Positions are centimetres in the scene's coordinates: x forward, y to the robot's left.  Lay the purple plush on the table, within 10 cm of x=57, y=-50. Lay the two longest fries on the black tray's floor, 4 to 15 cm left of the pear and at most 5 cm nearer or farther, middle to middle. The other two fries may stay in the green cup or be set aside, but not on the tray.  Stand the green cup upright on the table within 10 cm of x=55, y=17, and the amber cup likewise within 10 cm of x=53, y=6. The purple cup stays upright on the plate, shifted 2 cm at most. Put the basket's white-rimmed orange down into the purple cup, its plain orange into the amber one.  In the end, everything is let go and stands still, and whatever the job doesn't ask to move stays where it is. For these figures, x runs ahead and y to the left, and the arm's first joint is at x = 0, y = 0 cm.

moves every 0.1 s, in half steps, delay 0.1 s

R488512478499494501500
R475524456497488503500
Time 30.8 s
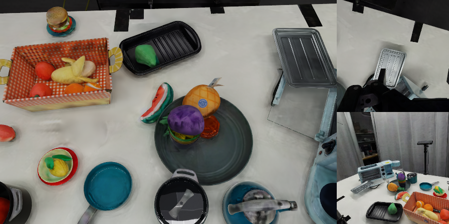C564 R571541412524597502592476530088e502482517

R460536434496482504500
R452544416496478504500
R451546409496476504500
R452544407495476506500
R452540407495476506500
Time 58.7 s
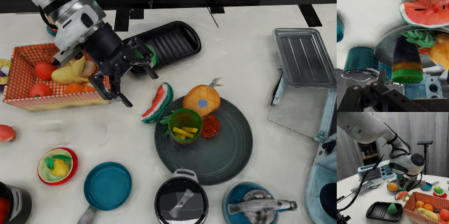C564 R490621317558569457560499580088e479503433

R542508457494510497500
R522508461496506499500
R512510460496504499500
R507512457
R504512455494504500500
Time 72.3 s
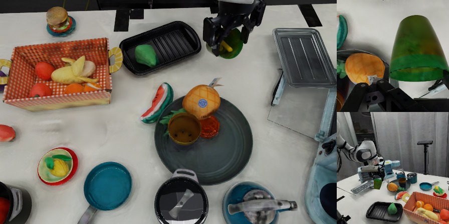C564 R537618352506600496590496543077e516485448

R547546538539532514490
R549558529540532512490
R551566525542532514490
R552570523542532514490
R555572523542534514490
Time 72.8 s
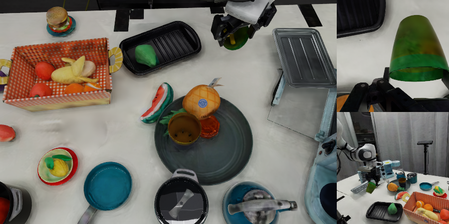C564 R543626364500597523597495524077e520490442

R558572523542534514490
R562572524543534512490
R558572523544530511490
R555572520547526508490
R546572518550518505490
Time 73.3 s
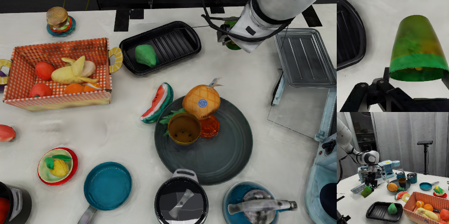C564 R548636373497587549600500507077e525501429

R542572514550514502490
R535568513548510501490
R532562513544508500490
R530548517535508497490
R534534523527508497490
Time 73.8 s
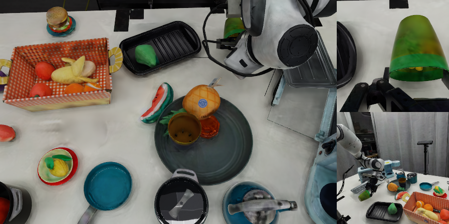C564 R549644379496569572600502504077e527516418

R535522527520508496490
R534512531517506496490
R534508534517506496490
R531508537517506496490
R530510538515508498490
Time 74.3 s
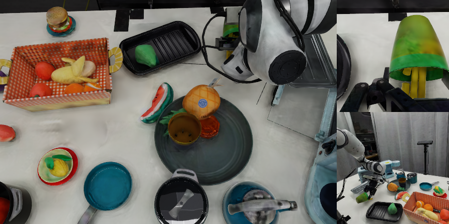C564 R550645386495560580600501505077e528522415

R527512538514508497490
R527512530511508497490
R528510529511508497490
R527506527511508497490
R528506526511508497490
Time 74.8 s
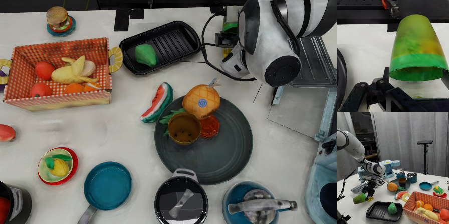C564 R550645391496554584600501504077e528523414

R528506526510508498490
R527506524510508498490
R527506524510508498490
R528508523508508497490
R528510517506508497490
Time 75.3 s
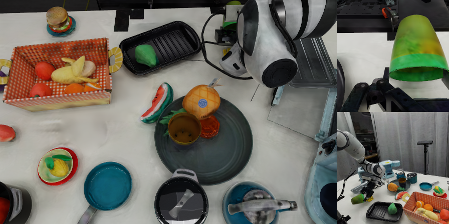C564 R550643395496550587600501504077e528523414

R527512512504508498490
R527512509503508497490
R526512507503508497490
R526512507501508499490
R526512507501506499490
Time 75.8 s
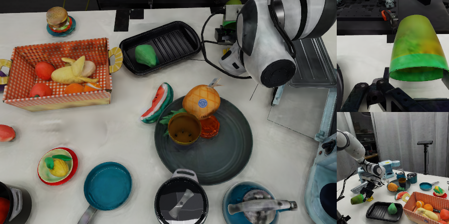C564 R550643396497549587600500504077e528524414

R523512505
R517510502
R510508498
R504506493
R501506490
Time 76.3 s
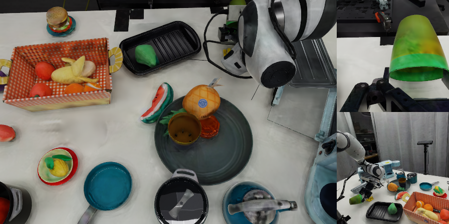C564 R553644397498547588600500502077e528524414

R500504492
R501502493
R501502496
hold
hold
